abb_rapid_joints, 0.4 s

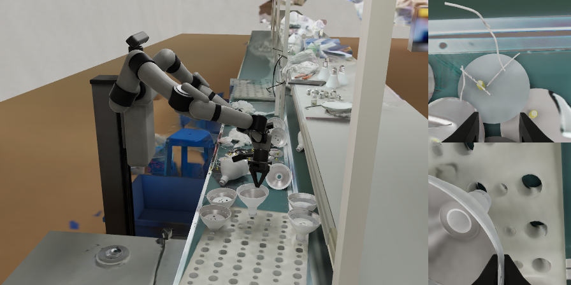R joints -62 30 -62 -55 -43 -51 -73, 498 -255 166, -7 -28 -96, 33 90 -28, 4. L joints -34 49 -51 -68 67 12 5, 552 363 77, 70 0 -72, -4 -100 -3, 27. Camera 482 -1755 879, -9 93 -34, 100 10 0
T_ROB_R: MoveAbsJ [-62.3,29.7,-61.7,-54.7,-42.8,-51.3,-73.0], vmax, fine, tool0;
T_ROB_R: g_MoveTo 3.8;
T_ROB_L: MoveAbsJ [-33.9,48.9,-50.5,-68.4,67.5,12.2,5.0], vmax, fine, tool0;
T_ROB_L: g_MoveTo 26.6;

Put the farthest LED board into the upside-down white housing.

T_ROB_R: MoveAbsJ [-61.8,28.9,-61.6,-53.3,-44.5,-51.2,-73.8], vmax, fine, tool0;
T_ROB_R: g_MoveTo 0.0;
T_ROB_L: MoveAbsJ [-33.6,46.2,-48.4,-64.3,68.3,13.9,5.3], vmax, fine, tool0;
T_ROB_L: g_MoveTo 27.3;
